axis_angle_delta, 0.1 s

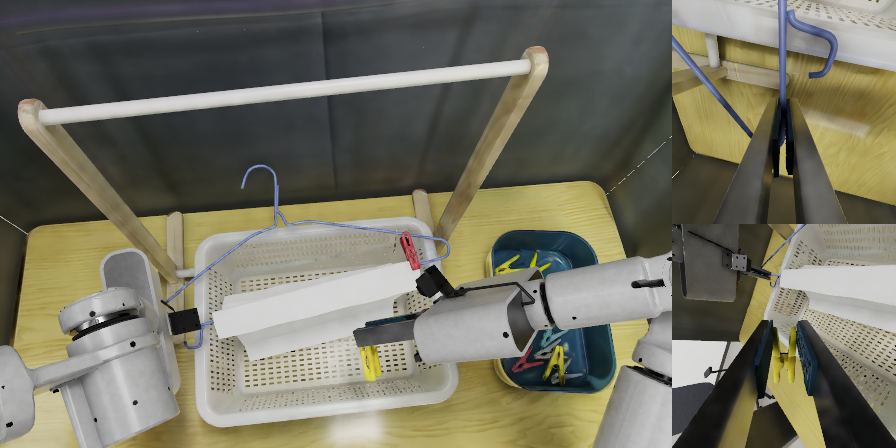R 459 -68 236, 2 79 -61, 41 -57 -71, 18. L 495 206 114, 12 15 -98, -97 -21 -15, 3. Camera 360 -9 817, 37 -4 -93, -7 -100 2

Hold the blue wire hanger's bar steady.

right position: 0.2 5.8 -0.1; rotation: 0.33 -0.78 0.53 20.5; gripper: 1.6
left position: -0.7 -0.2 0.6; rotation: 0.31 -0.91 -0.26 7.8; gripper: 0.0
